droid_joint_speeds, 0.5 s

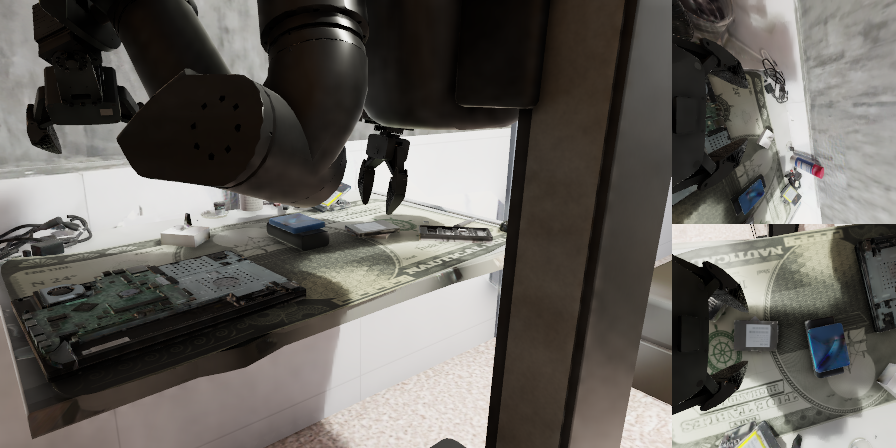R joints -19 -46 49 -127 36 70 79, 328 -185 47, 4 17 -98, 98 -20 1, 92. L joints 20 11 28 -153 -13 74 -55, 374 335 212, 77 -22 -60, -27 -96 1, 92. Camera -418 504 306, 76 -59 -27, -61 -79 0

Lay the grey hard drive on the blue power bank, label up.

[-0.02, 0.12, 0.07, 0.14, 0.02, -0.04, -0.05, 0.00, 0.00, 0.00, 0.00, 0.00, 0.00, 0.00, 0.00, 0.00]
